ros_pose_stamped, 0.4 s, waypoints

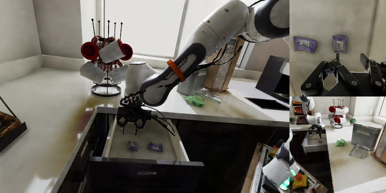R 581 290 -83, 2 0 -100, 70 71 1, 57. Camera 172 682 369, 60 -69 -41, -71 -69 12
pose: {position: {x: 0.5808, y: 0.2905, z: -0.0833}, orientation: {x: 0.379, y: 0.925, z: 0.005, w: 0.007}}
gripper: {position: 0.0565}

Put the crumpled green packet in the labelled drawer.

pose: {position: {x: 0.5447, y: 0.2273, z: 0.0567}, orientation: {x: 0.368, y: 0.930, z: -0.002, w: -0.003}}
gripper: {position: 0.0886}
